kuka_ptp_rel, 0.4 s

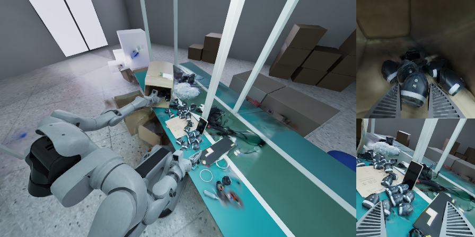R joints -156 5 4 -166 -21 -23 16, 356 -255 186, 92 1 -40, 14 -94 31, 119. L joints 46 18 20 -55 -28 31 21, 838 367 60, 82 26 -51, 22 -97 -14, 57. Camera -2 -358 871, 59 33 -73, 50 -87 1

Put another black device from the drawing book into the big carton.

L: PTP_REL {A1 -2.60, A2 -0.57, A3 0.63, A4 5.02, A5 0.63, A6 -2.07, A7 -1.64}
L: GRIP(53.5)
